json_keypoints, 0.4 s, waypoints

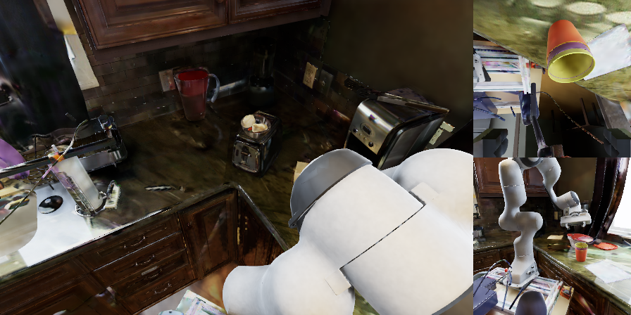R 188 -280 208, -80 -20 -56, 18 -98 10, 77. Camera -190 21 846, 64 30 -70, 43 -90 1
{"arm": {"points": [283.9, -255.9, 275.3, 179.1, -232.9, 203.1, 196.0, -327.4, 212.9]}}

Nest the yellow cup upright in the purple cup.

{"done": true}
